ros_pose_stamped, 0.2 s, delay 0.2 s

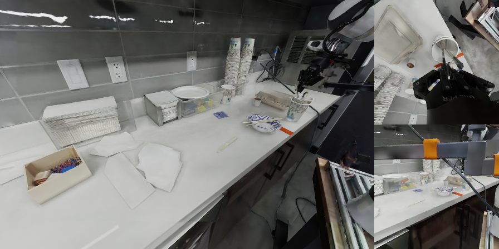R 289 -379 177, 26 18 -95, -48 88 3, 14. Camera 388 502 402, 46 -71 -54, -84 -55 1
pose: {position: {x: 0.2890, y: -0.3786, z: 0.1768}, orientation: {x: -0.242, y: 0.957, z: 0.056, w: 0.152}}
gripper: {position: 0.0145}

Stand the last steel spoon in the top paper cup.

pose: {position: {x: 0.2897, y: -0.3738, z: 0.1727}, orientation: {x: -0.248, y: 0.955, z: 0.053, w: 0.157}}
gripper: {position: 0.0261}
